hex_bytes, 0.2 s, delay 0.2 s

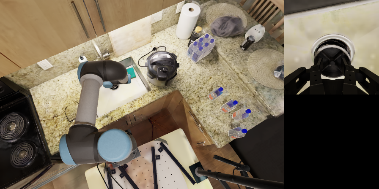R -275 1420 655, 1 100 -5, 95 0 31, 39. Camera 1458, 0 93 36, 100 0 0

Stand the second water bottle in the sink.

7AB80F7A07F680A80067B
